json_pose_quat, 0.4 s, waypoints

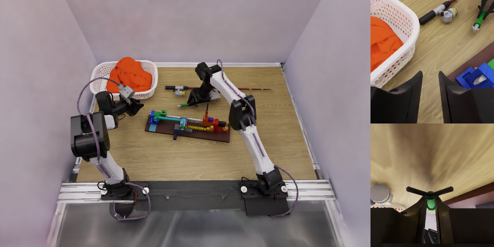R 453 7 28, -5 32 -95, -97 -23 -3, 11. L 414 264 94, 68 -69 -24, -71 -70 -1, 26. Camera -183 49 938, 49 -1 -87, -1 -100 1
{"right": {"position": [0.453, 0.007, 0.028], "rotation": [0.112, -0.776, 0.609, 0.119], "gripper": 0.011}, "left": {"position": [0.414, 0.264, 0.094], "rotation": [0.236, 0.725, -0.307, 0.569], "gripper": 0.026}}

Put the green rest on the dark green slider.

{"right": {"position": [0.441, 0.036, 0.127], "rotation": [0.158, -0.859, 0.483, -0.061], "gripper": 0.000}, "left": {"gripper": 0.027}}
